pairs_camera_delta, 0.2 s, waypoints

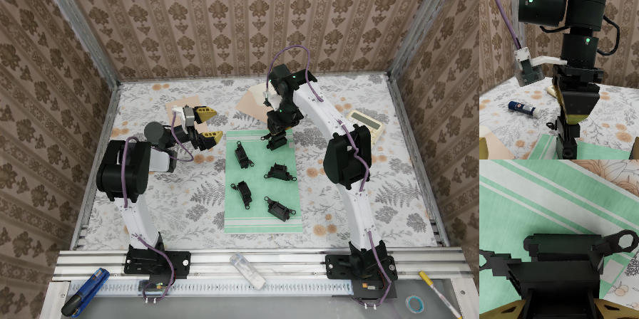R 136 -103 1004, -9 43 90, 89 -37 27, 31. L -74 -112 918, 95 -31 -2, 25 82 -51, 77. Camera 943, -5 -48 -88

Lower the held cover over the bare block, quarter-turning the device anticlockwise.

R: position x=+0 y=+0 z=+1 rotation rx=+0.0 ry=+0.0 rz=+0.1 grip=-31 | L: position x=+0 y=+0 z=+0 grip=+1
